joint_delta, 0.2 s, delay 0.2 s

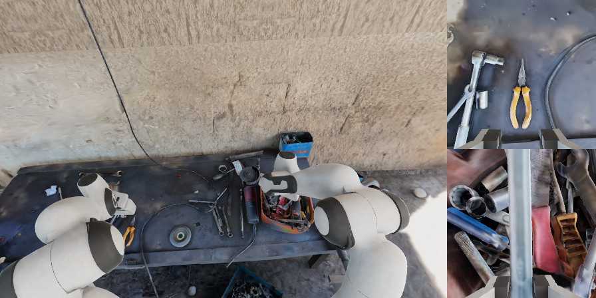R joints -1 24 9 -121 0 139 85, 552 -229 119, -11 4 -99, -55 -84 2, 18. L joints 29 7 -2 -136 1 142 73, 452 533 186, 0 0 -100, -4 -100 0, 29. Camera -45 29 1133, 68 0 -73, -4 -100 -3

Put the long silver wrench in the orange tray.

R485516507479517530471482 L500500500500500500500499
